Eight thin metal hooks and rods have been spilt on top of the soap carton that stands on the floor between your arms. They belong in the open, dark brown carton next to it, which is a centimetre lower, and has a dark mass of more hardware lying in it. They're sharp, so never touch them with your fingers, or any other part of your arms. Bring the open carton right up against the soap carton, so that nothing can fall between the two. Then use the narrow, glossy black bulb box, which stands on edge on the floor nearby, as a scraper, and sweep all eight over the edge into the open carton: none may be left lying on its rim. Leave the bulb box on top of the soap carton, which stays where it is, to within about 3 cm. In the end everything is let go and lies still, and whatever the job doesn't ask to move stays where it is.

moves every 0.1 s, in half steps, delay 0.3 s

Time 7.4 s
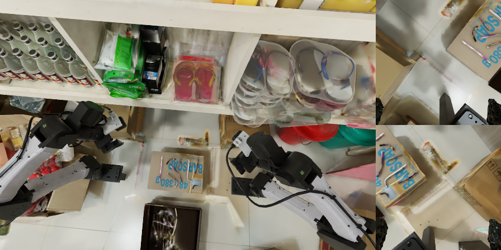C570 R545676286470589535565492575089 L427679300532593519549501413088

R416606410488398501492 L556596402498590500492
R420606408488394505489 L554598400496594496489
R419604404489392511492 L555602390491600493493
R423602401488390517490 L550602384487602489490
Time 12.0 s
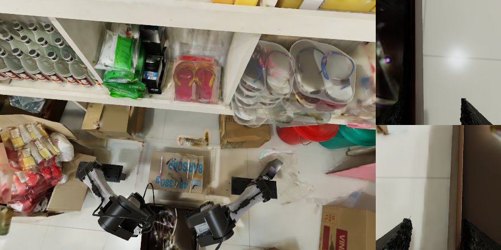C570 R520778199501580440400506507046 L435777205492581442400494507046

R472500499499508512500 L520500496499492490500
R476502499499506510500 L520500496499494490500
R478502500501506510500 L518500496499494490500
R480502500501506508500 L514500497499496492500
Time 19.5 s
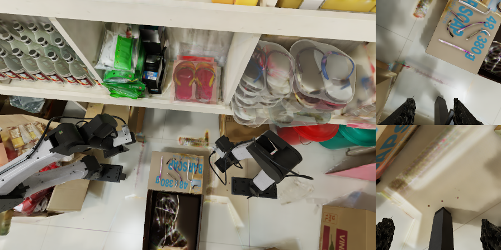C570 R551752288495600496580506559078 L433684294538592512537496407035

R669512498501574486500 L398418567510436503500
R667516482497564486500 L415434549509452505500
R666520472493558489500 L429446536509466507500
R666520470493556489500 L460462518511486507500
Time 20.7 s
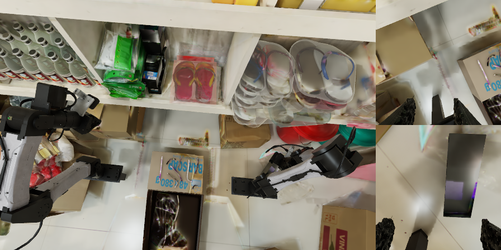C570 R626759285500600507576504436078 L409663313525590535586495450035

R488506481485498506500 L495494511507498505500
R490506483484498504500 L497496508506500503500
R490506483484498504500 L501496508
R490504485486498503500 L501498506
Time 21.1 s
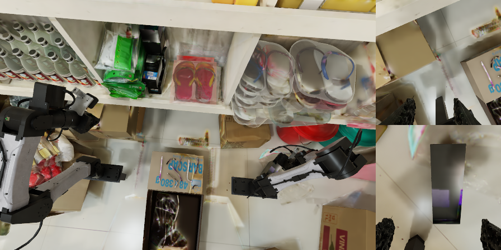C570 R630760285501600507574504433078 L409662314523590537587498450035

R495502488490498503500
R497500494494498501500
hold
hold
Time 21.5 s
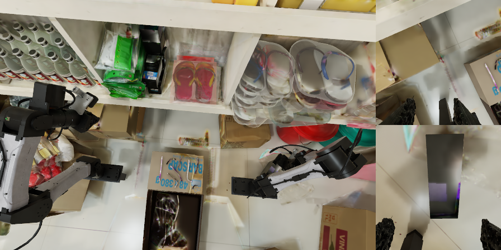C570 R629760283500600502574502433078 L408661315522589539587501450035

hold
hold
hold
hold
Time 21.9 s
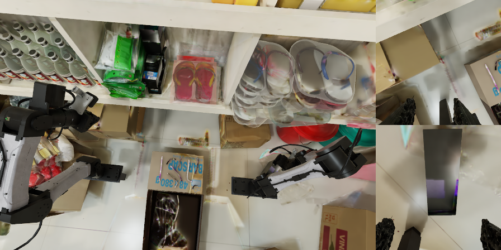C570 R629760282500600500575500434078 L408661315522589539587501450035

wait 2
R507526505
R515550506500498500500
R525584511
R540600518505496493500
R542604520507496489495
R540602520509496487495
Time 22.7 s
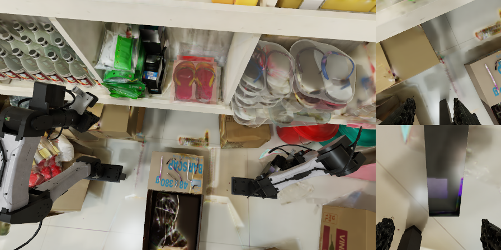C570 R627764281496600498575501434078 L408661315522589539587501450035

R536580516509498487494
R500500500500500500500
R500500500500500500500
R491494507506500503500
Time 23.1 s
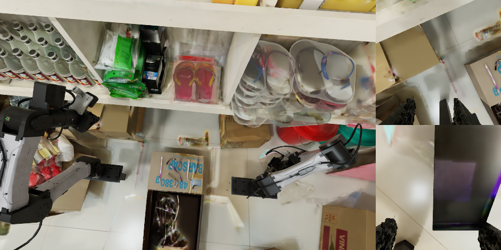C570 R629779281494600494576500435074 L408661315522589539587501450035

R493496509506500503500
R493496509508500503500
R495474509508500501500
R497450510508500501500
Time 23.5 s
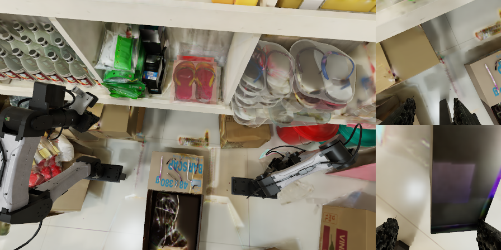C570 R630780279496599491576497436071 L408661315522589539587501450035

R519444524512500501506
R544446538516502498506
R564468550520502498510
R572484555522502498506
R555510544520502498500
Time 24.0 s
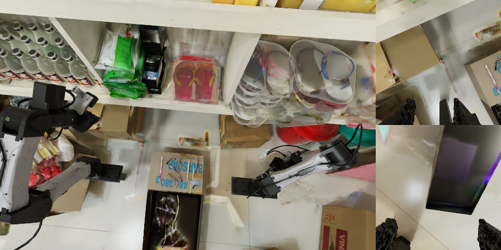C570 R631776280497600492577497436075 L408661315522589539587501450035

R529540525514502503500
R497566506509502507500
R492576503509502505500
R507562509510502499500
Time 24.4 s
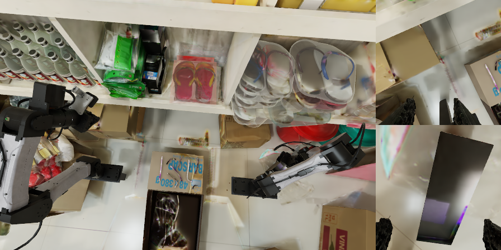C570 R643774289502600499577498437082 L408661315522589539587501450035

R522550518514502495500
R526528521513502493500
R524512518513504493500
R518504514512504495500
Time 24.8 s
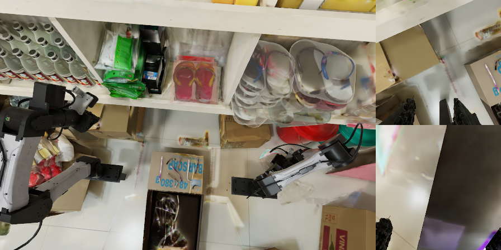C570 R639786287495600497577502437082 L408661315522589539587501450035

R515502512512504497500
R513502513510504497500
R511502511510504499500
R511502509508502499500
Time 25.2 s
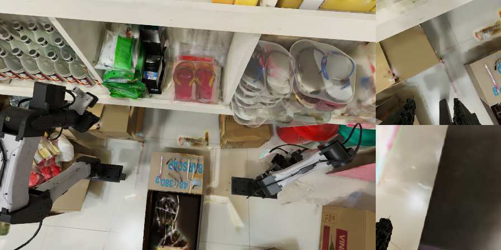C570 R640788288497600498577501437082 L408661315522589539586501450035

R507502505506502499500
R502502504
hold
hold
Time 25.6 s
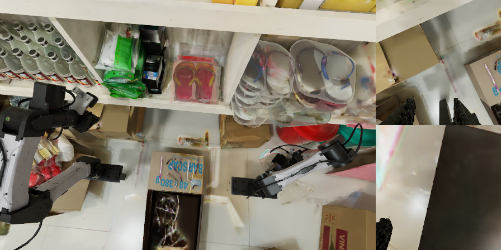C570 R642788289498600502577502436082 L408661315522589539586501450035

hold
hold
R508500497498516500488
R518502496496532498488
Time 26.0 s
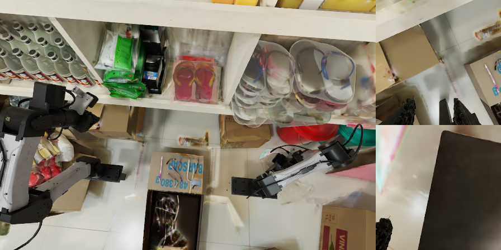C570 R642788289498600503577503436082 L408661315522589539586501450035

R522502496494538499489
R517502492492538501495
R505500487492528503460
R494500481490520505460
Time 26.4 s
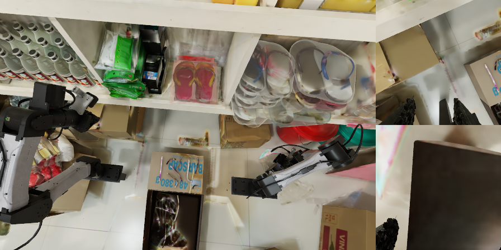C570 R644789290500600504573503432070 L408661315522589539586501450035

R488500479490512505460
R488500479490510505460
R488500479490508505460
R488500479490508505460
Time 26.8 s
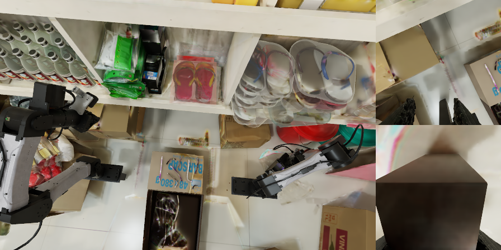C570 R647789292502600505565502424047 L408661315522589539586501450035

R488500479490506505490
R488500481490504505490
R490500483490502505490
R493500487492500503490
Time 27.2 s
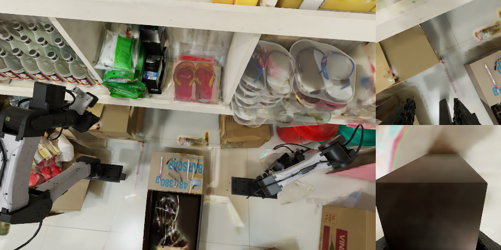C570 R647789291501600505563503423046 L408661315522589539586501450035

R493500489494500503490
R495502488
R495502488
R495502490
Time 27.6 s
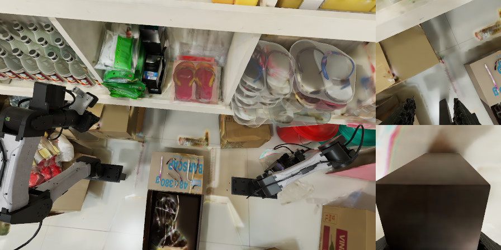C570 R646789291500600503562502422046 L408661315522589539586501450035

R495500490
R495502492
R495502492
R495500494
R495500494
R496502496
R496500498
R498500498
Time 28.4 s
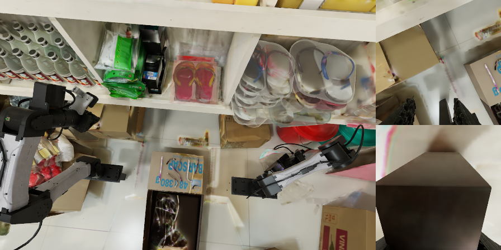C570 R646789290499600502562502422046 L408661315522589539586501450035

hold
R492472499
R488444499
R466404506502490498490
R465372528509482493490
R459368555521466486490
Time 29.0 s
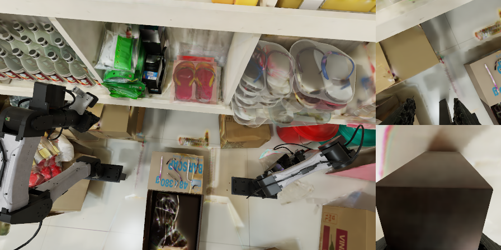C570 R644788288498600498562500421046 L408661315522589539586501450035

R441384569524450483490
R409406568525440487490
R394420563523438492490
R398424567527436489490
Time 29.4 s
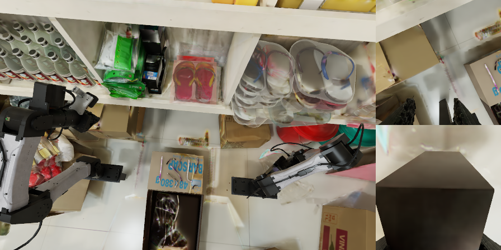C570 R630772282493599491567498426046 L408661315522589539586501450035

R401426575531434489490
R391430574533428492490
R381436573532424497490
R373444570532422501490
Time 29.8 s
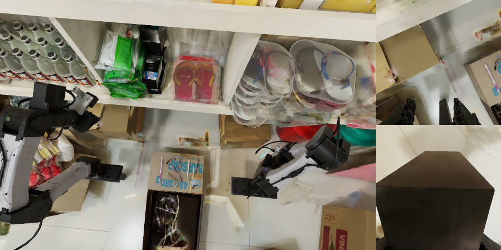C570 R608760282495599489588499452046 L408661315522589539586501450035

R366450566530424503490
R362454561529428505490
R357456557525430507490
R351458554523432510490
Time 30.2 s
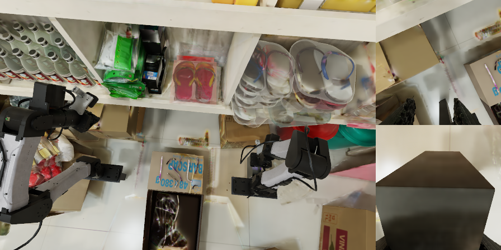C570 R589751286503600494600497496046 L408661315522589539586501450035

R343458555523434510490
R328460566527434511490
R314462570528434513490
R307474561526434513490
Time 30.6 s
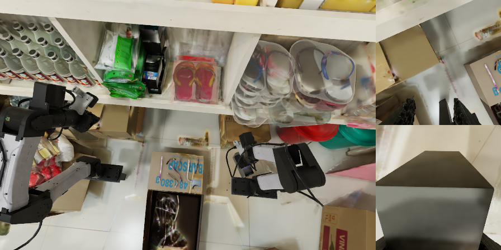C570 R571746288508600498591494541047 L408661315522589539586501450035

R304480551521432512490
R300484545519432510490
R293484544519428510490
R293484540517424508490
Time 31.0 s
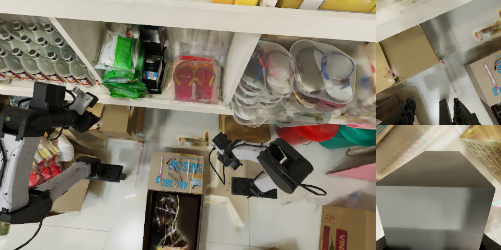C570 R549743294510599509566486574047 L408661315522589539586501450035

R296484534515422506490
R324484525513432505490
R347482518509440507490
R394496507505460510490
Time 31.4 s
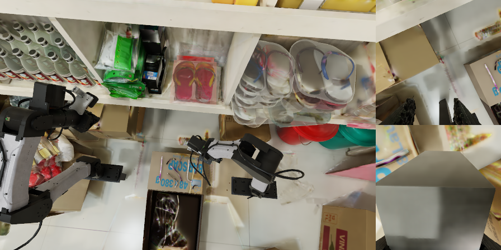C570 R523743299511598519535478591046 L408661315522589539586501450035

R426512502501474512490
R443520498500484516490
R439522498500488520490
R432514501503490526490
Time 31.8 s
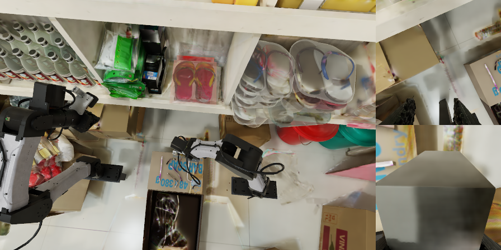C570 R508744303511596525510474596046 L408661315522589539586501450035

R428510504503492528490
R428502504503492528490
R430498501503492528490
R430494501503492528490
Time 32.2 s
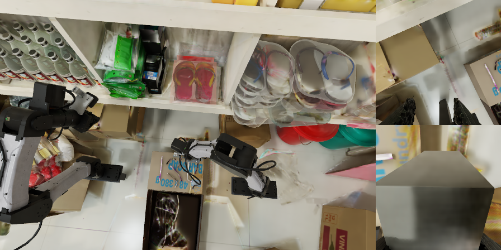C570 R510748302515596524506475597047 L408661315522589539586501450035

R430494501501492528490
R430494499501492528490
R430494499501492528490
R434494499501494526490
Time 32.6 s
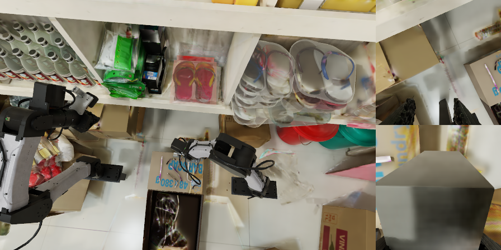C570 R510749303515596525506474596047 L408661315522589539586501450035

R442494500501496524490
R454494503500498520490
R462494502500498516490
R474494501499498510490
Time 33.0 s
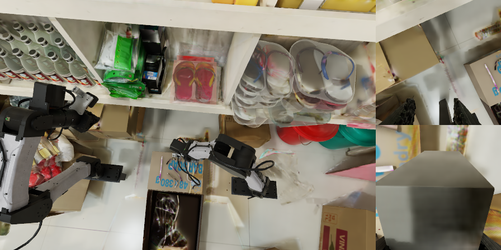C570 R507749303511596526505473596047 L408661315522589539586501450035

R482494500499498506490
R490494499
R496496498
hold
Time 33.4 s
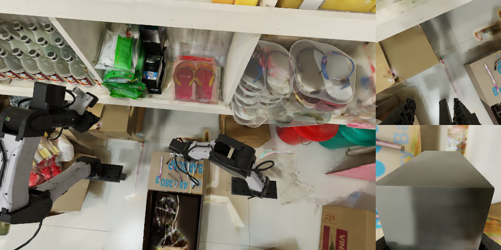C570 R503749303504596526506474596047 L408661315522589539586501450035

R503496506
R505496506
R503496506
R503496506
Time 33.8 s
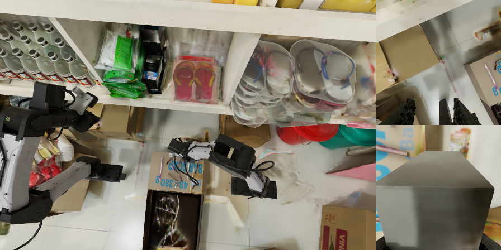C570 R501749302502597525505475597047 L408661315522589539586501450035

R503496506
R503496506
R500496504
R500496504
R499498494
R501498486
R506508485502502498490
R510516485502502496490
R510518461501514494490
R511520434501522494490
R508522407501526492490
R517524390501530490490
R526524385499528488490
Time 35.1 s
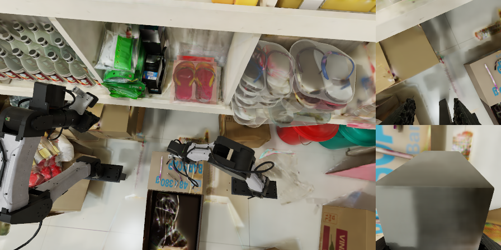C570 R499749299501597525506475597047 L408661315522589539586501450035

R532524384499524486490
R534524386499520486490
R534524386499518486490
R534524386499518486490
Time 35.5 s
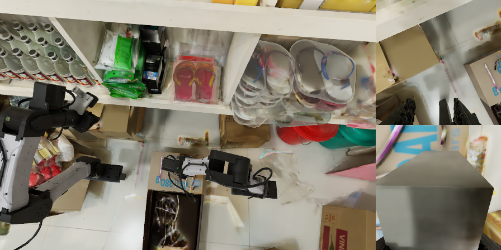C570 R495749283501596527512473596046 L408661315522589539586501450035

R530524388499516486490
R528524388499516486490
R528524388499516486490
R529524390499516486490
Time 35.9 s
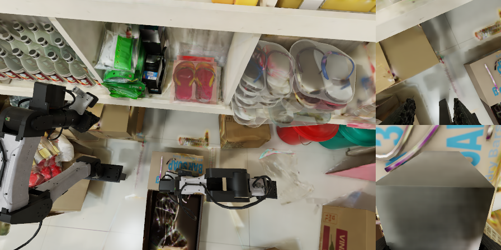C570 R494749265501596527514473595047 L408661315522589539586501450035

R531526390498516484490
R532526404498514484490
R536524424500514482490
R540496464504514483490
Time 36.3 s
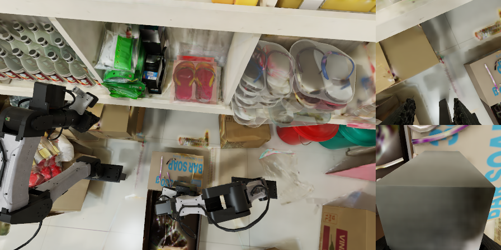C570 R491749247500596527514473595046 L408661315522589539586501450035

R540470496504514483490
R528446537506510485490
R511420563505506489490
R486430598503502494490
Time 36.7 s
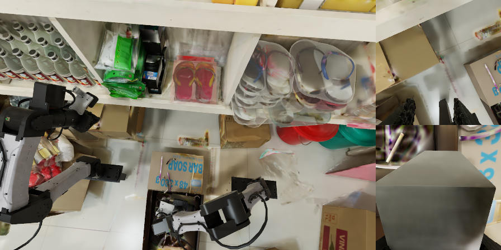C570 R490749233500597524516476596046 L408661315522589539586501450035

R472454632504498496490
R474488652505492491490
R478506655507486487490
R467510648507482491490
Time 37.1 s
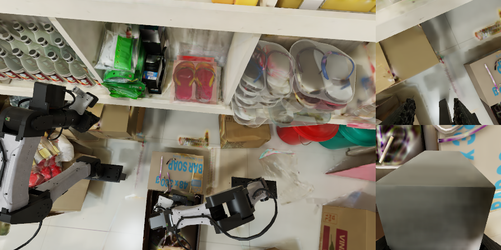C570 R487740241502597524520476595046 L408661315522589539586501450035

R459516645507480491490
R463528647509478489490
R469536646507480487490
R471536644507480487490
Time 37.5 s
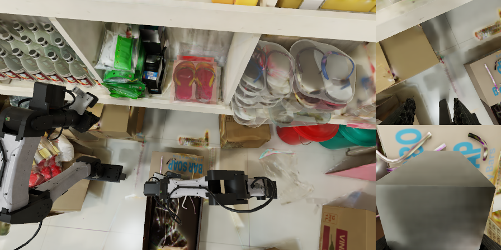C570 R480737265501597523519477595046 L408661315522589539586501450035

R470534640507480487490
R480532617505482487490
R494534591504484483490
R515548549502488482490
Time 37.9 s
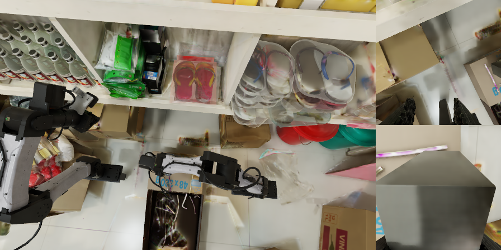C570 R472738285499597524515476596046 L408661315522589539586501450035

R524564520500492480490
R532572503500494480490
R528572501500498484490
R523562504501498488490
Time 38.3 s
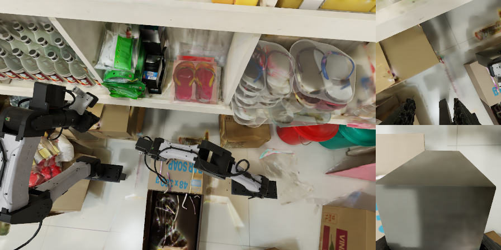C570 R465738302495596526510474596046 L408661315522589539586501450035

R521554504501500490490
R521548504501500490490
R523546504501500490490
R523544504501500490490
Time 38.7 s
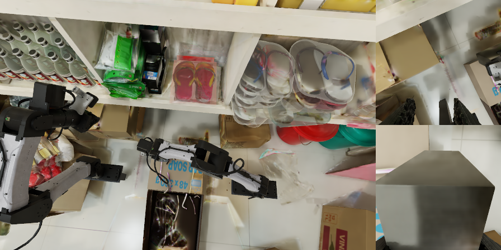C570 R467744302499597525506475597047 L408661315522589539586501450035

R523542504501500490490
R524542501501502490490
R524544501501502488490
R524538501501502490490
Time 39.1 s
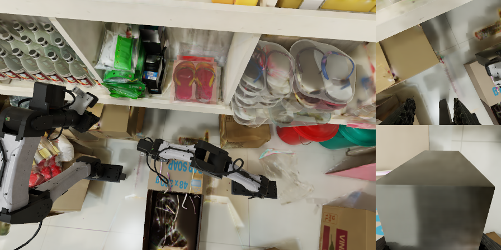C570 R466744302498597525506475597047 L408661315522589539586501450035

R520526502501502492490
R512510503
R506502503
R506502503
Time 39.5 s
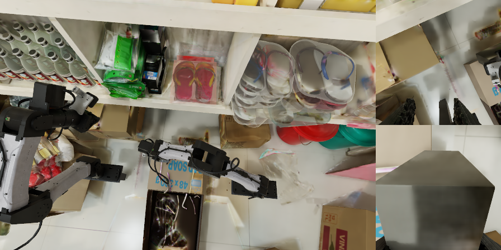C570 R468749302501597525505475597047 L408661315522589539586500450035

R506502503
R506500503
R504500504
R504500504
R504500504
R504500504
R502500504
R502500504
R502500504
R502498504
R502500504
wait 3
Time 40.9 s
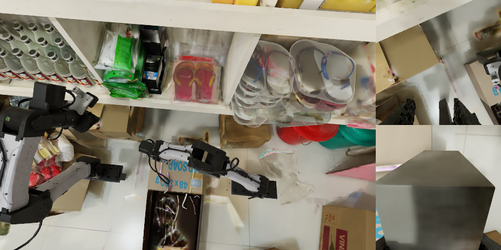C570 R468750302502597525505475597047 L408661315522589539586500450035

hold
hold
hold
hold
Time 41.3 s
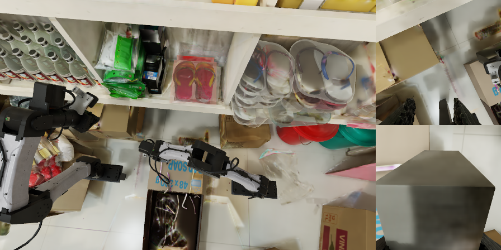C570 R469749303502596526505474596047 L408661315522589539586500450035

R502500496
R502500496
R499500494
R499500494
R505510487498500496490
R510518483497500494490
R509520453497490494490
R506522425497480492490
R507520395497474492490
R506522367493470491490
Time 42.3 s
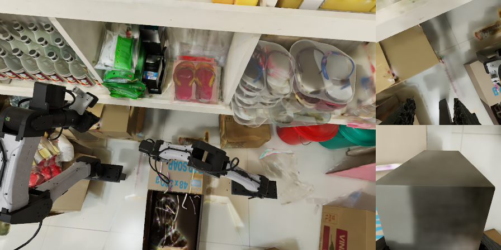C570 R469749303502596527506473596047 L408661315522589539586500450035

R507522340485470492490
R507522318475472491490
R512524308471476491490
R516524305467480491490
